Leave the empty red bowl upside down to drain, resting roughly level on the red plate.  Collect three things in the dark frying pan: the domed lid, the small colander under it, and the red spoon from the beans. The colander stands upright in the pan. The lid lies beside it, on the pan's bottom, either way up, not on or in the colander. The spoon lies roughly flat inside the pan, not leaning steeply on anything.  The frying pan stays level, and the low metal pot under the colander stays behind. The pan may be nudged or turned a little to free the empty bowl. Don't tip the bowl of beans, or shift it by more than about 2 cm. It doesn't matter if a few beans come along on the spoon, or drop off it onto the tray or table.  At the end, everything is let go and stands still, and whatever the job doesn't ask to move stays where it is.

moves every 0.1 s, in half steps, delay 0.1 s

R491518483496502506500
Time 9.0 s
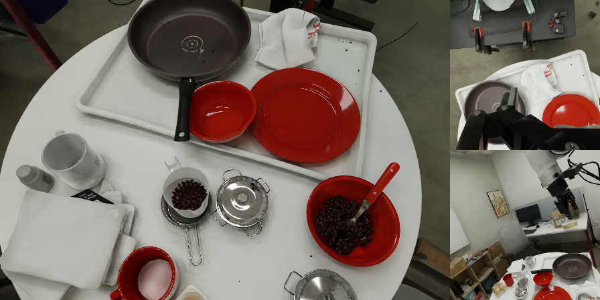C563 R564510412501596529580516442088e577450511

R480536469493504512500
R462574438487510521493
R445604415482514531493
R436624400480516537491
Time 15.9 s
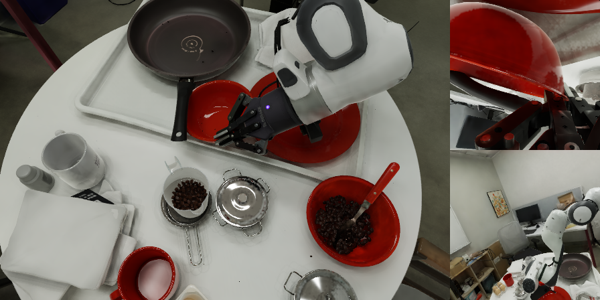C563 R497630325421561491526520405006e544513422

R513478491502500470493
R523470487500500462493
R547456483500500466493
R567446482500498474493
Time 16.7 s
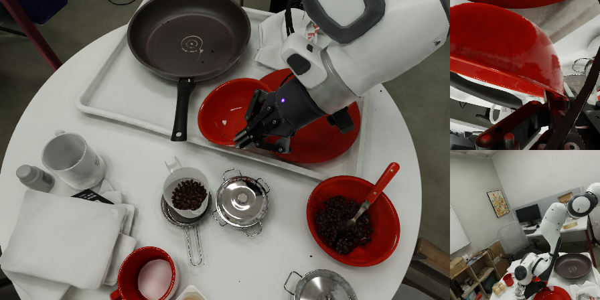C563 R509620319434574489531514406006e541506425

R530444530503508512493
R508464531504508508493
R494476530502508504493
R490482527502510504493
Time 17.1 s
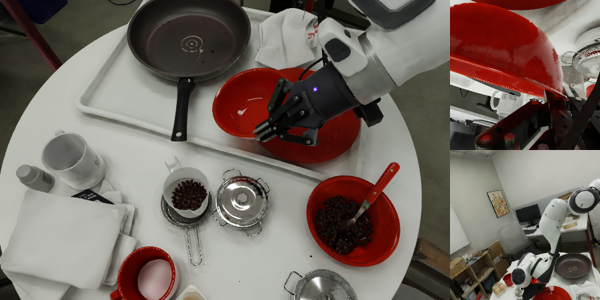C563 R515614319431571489532516406006e546501425

R490482525502510504493
R493482524502508504493
R495482518500506504493
R497484512
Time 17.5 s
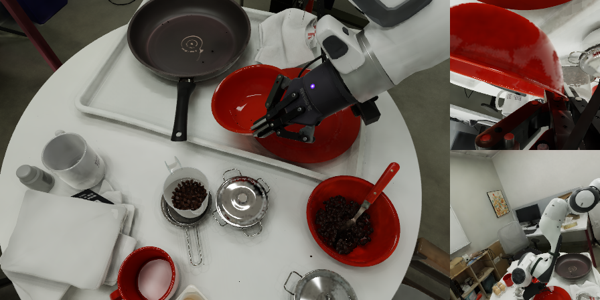C563 R514614321430571491529517406006e546501425

R500490508
R502496502
hold
R502504498
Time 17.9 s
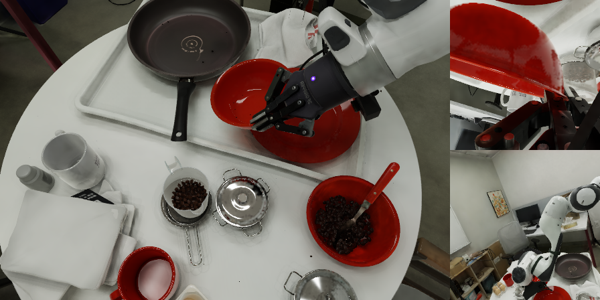C563 R514612323429570492528517405006e547498426

R500504496
R500504496
R498502496
R500502496
R500502496
R500502496
R500502496
R504502504514492501493
R507500510526484504493
R516496527552468509493
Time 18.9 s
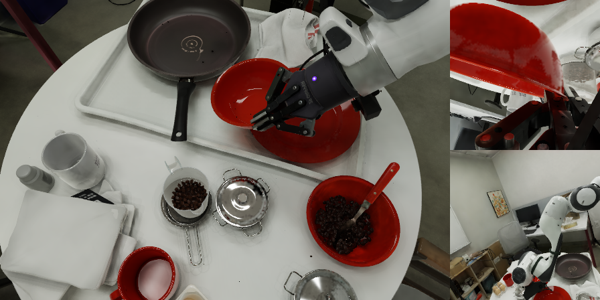C563 R514612323429570492529519406006e547498426

R526492540569454512493
R535490548583444515493
R539488554589440515493
R537484558593440514493
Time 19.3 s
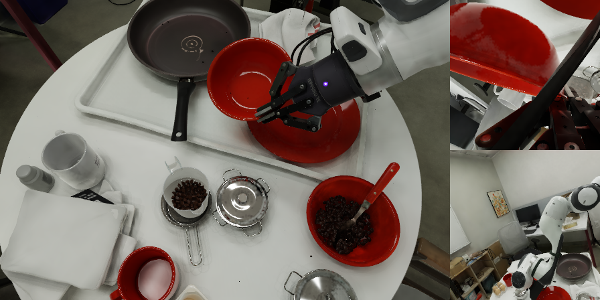C563 R517611328425566499545549425006e550498425

R534482560595440514493
R532482562597440512493
R532484562597440512493
R532488562598440510493
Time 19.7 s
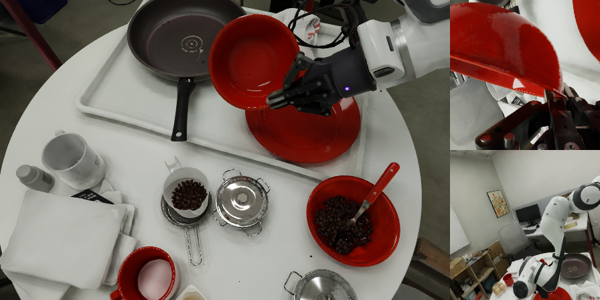C563 R522610336419558506556580479006e554497425

R532490562598442508494
R532494560600444506494
R530496560600444504494
R533502558602446502494
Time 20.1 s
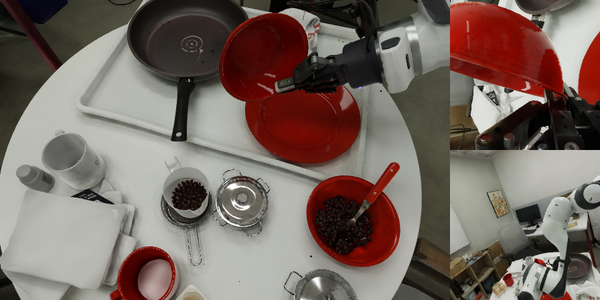C563 R526611344415552509552581528006e557497425

R533508558602450500494
R533514556602452498494
R535522554604456498494
R535530554604458496494
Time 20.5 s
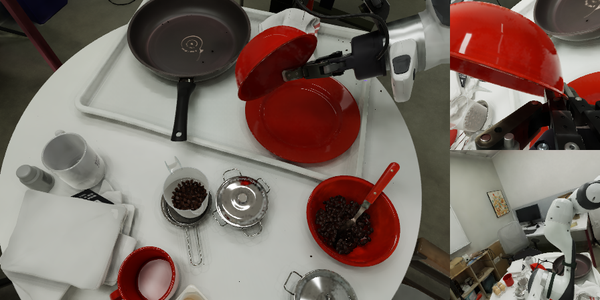C563 R531612352412545512538553576006e560497424

R535538552606462496494
R535542550606462496494
R535544548604464496494
R534546542596468498494
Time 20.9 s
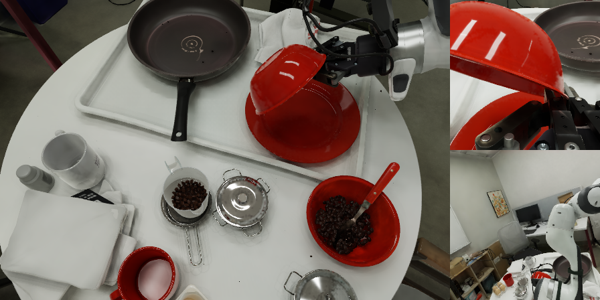C563 R535617362408537517517498599006e563502422

R532546536588470497494
R525548520560480498494
R516550505536488498494
R508536492518496499494
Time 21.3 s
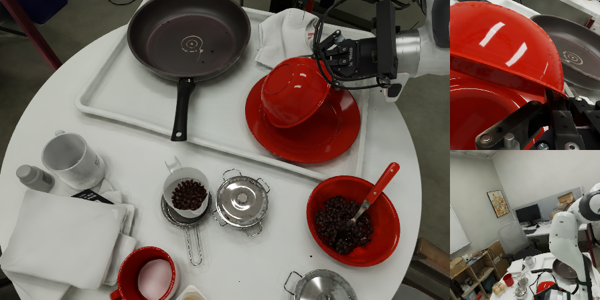C563 R539623368407532517505465594006e566507421

R503522486508498498494
R499512482504498500514
R501506482502498500510
R501504482502498500513
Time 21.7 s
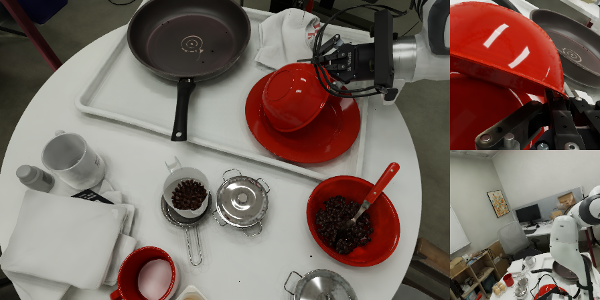C563 R540626369407531518504460592011e567510420

R501508484
R505520486496500494509
R510532493491502487506
R516546497485504479511
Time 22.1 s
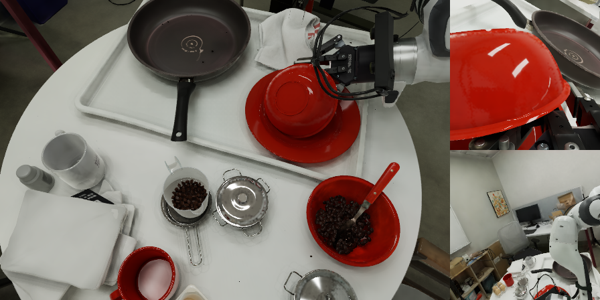C563 R540626367407532518504460591025e566511420

R520556499480506473508
R524558501478508467510
R526558506478508465505
R534548508480508467505
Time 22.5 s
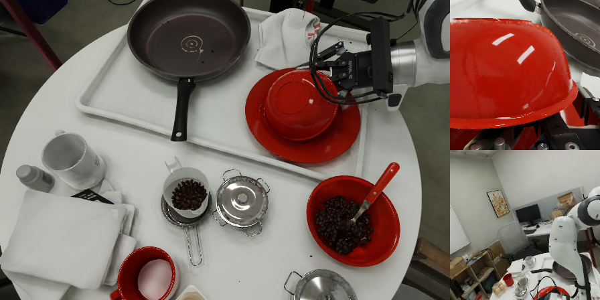C563 R542632366410541517502466594036e565511420

R541538510482508467500
R552524509486506471500
R558512507488504473500
R560500508491504477500
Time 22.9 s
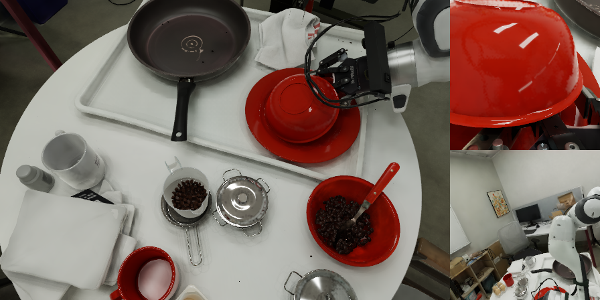C563 R547638365417553515500472596039e561511420

R560494508491504477500
R558486507493504482500
R554482507493504482500
R548480507493504486500
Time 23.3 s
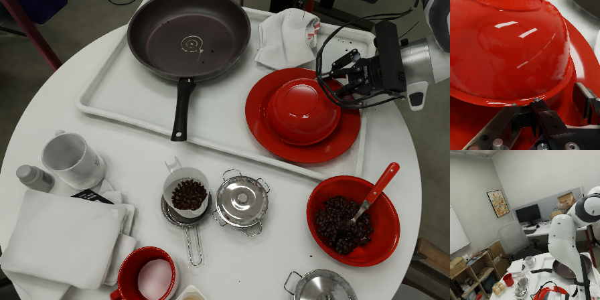C563 R555638363420559514498473596039e562510420

R544480507495504486500
R531484510495504488500
R521488511495504490500
R513490511496504492500
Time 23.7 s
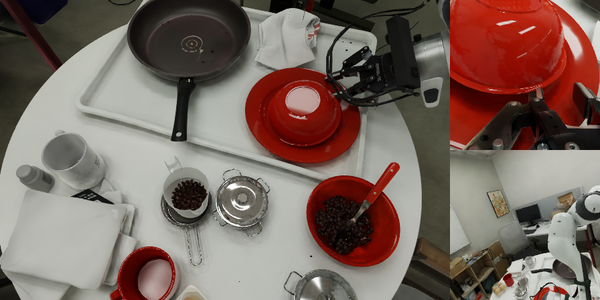C563 R560636363423562514497474597039e562509420

R509492513496504494500
R509492513496504494500
R509492511496504494500
R507492510496502494500
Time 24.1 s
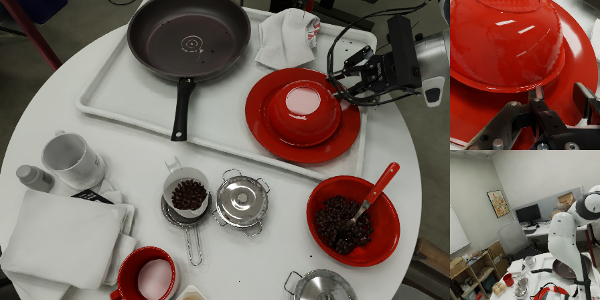C563 R561636363423562515498474597039e562508421

R504492508
R498494508
R496498506
R498502504
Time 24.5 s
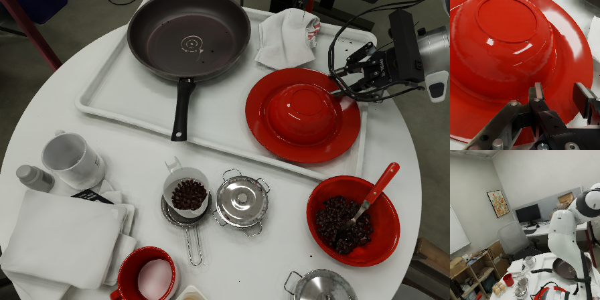C563 R561635364425564514498476597039e562506421

R500506500
R502506498
R502504498
R502504496
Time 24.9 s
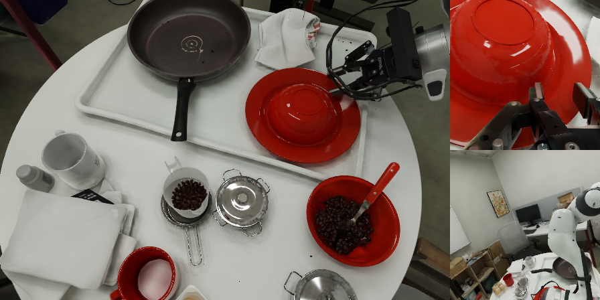C563 R561635365425565514498476597039e561505421

R502504496
R502504496
R502504496
R502504496
R502504496
R502504496
R502504496
R502504496
R502504496
R502502496
R508476494
R512450495
R524420459503486490500
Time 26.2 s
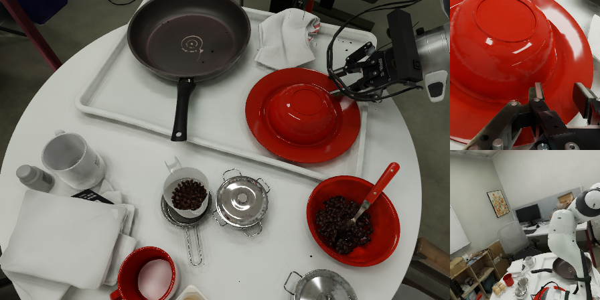C563 R562635363426565514498477597039e561504422

R530394428507474482500
R531396388512458471500
R528414361514446461500
R523438349517440455500
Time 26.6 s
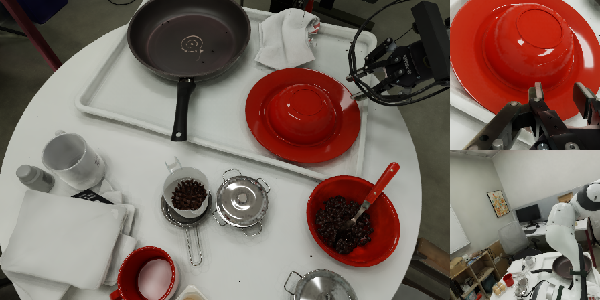C563 R569624351431572506482475595039e561501423

R521458345517436451500
R523470343517434451500
R530478341519434451500
R533486352517442455500
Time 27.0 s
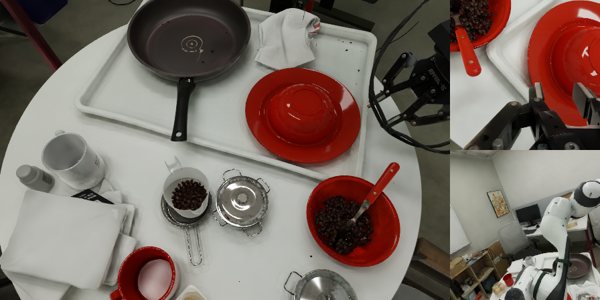C563 R572615328450586492448477582039e556500424

R536492362516450459500
R531500392512464469500
R527506417509474477500
R519510449505484486500
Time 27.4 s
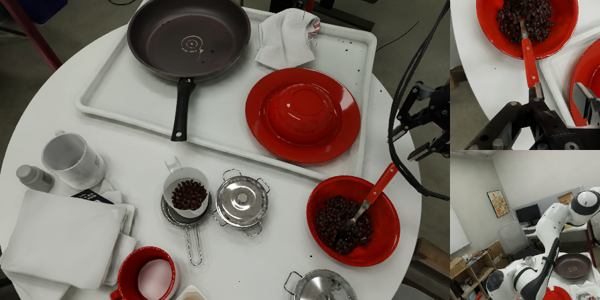C563 R576612309469594488427484566039e554509421

R516510471504490492500
R513506487504494496500
R510500495
R506496498
